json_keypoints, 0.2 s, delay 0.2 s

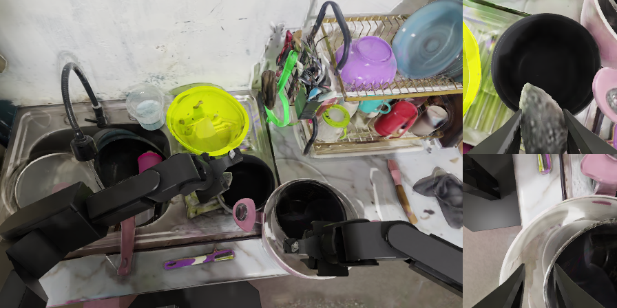R 184 -291 161, 8 28 -96, 99 -13 4, 28. L 382 -133 128, 16 -52 -84, -96 -29 0, 40. Camera 119 -74 823, 43 -12 -89, -14 -99 7
{"right": {"points": [174.8, -324.8, 275.7, 160.5, -287.5, 160.0, 208.0, -293.8, 162.1]}, "left": {"points": [362.9, -71.0, 229.2, 353.4, -141.7, 128.3, 410.5, -124.6, 128.5]}}

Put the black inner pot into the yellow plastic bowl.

{"right": {"points": [177.9, -356.3, 274.2, 167.1, -322.7, 157.1, 213.7, -331.2, 160.0]}, "left": {"points": [379.7, -92.7, 224.7, 374.9, -157.3, 121.5, 415.9, -146.9, 121.8]}}
